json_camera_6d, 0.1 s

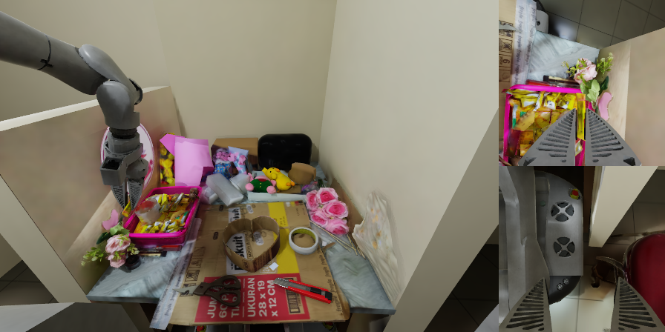R 326 613 379, 3 67 74, 100 -5 0, 119. L -370 119 619, -24 83 50, -96 -13 -25, 14. Base. Camera 567, -5 -89 -46
{"right": {"position": [0.326, 0.613, 0.379], "rotation": [-0.032, -0.738, 0.674, 0.999, -0.046, -0.004], "gripper": 0.119}, "left": {"position": [-0.370, 0.119, 0.619], "rotation": [0.138, 0.543, -0.829, -0.960, -0.131, -0.246], "gripper": 0.014}, "base": [0.000, 0.000, 0.000]}

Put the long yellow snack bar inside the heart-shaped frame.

{"right": {"position": [0.326, 0.613, 0.379], "rotation": [-0.032, -0.738, 0.674, 0.999, -0.046, -0.003], "gripper": 0.119}, "left": {"position": [-0.368, 0.118, 0.621], "rotation": [0.138, 0.545, -0.827, -0.959, -0.134, -0.249], "gripper": 0.010}, "base": [0.000, 0.000, 0.000]}
